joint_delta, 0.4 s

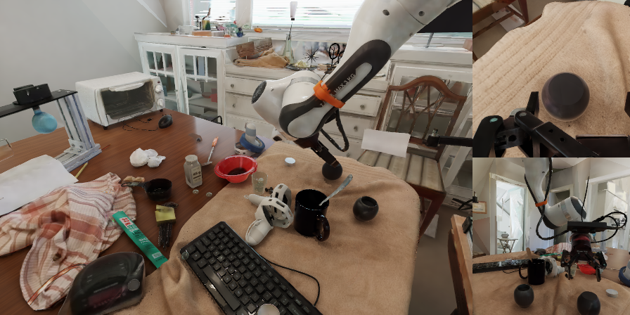R joints 0 36 -8 -103 -32 103 -33, 486 -210 88, -54 -50 -68, -68 74 -1, 88. Camera 382 544 503, 45 -73 -51, -85 -52 0

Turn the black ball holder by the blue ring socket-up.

R514538496540479462490500
